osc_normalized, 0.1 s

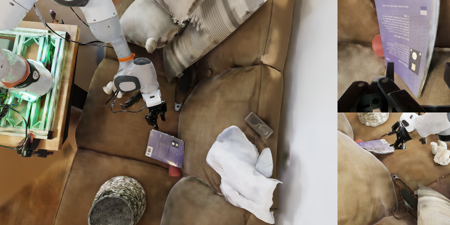R 554 -118 321, 25 -64 -73, 47 74 -49, 58. Camera 612 -225 1406, -2 15 -99, 100 10 0

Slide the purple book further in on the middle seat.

[0.025, -0.002, -0.033, -0.006, -0.008, -0.005, -0.32]
